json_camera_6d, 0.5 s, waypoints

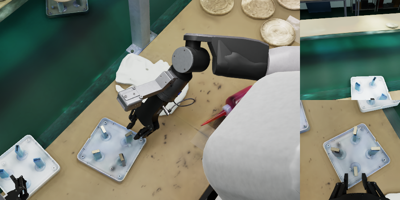R -40 80 994, -51 68 53, -52 -73 43, 29. L -327 201 809, -58 -24 78, 72 -59 36, 70. Camera 962, 0 -49 -87
{"right": {"position": [-0.040, 0.080, 0.994], "rotation": [-0.680, 0.057, -0.731, -0.524, -0.734, 0.431], "gripper": 0.029}, "left": {"position": [-0.327, 0.201, 0.809], "rotation": [-0.377, -0.768, -0.518, 0.721, -0.594, 0.356], "gripper": 0.070}}

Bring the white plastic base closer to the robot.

{"right": {"position": [-0.053, 0.096, 1.005], "rotation": [-0.676, 0.060, -0.734, -0.530, -0.733, 0.427], "gripper": 0.000}, "left": {"position": [-0.327, 0.201, 0.809], "rotation": [-0.377, -0.768, -0.518, 0.721, -0.594, 0.356], "gripper": 0.070}}
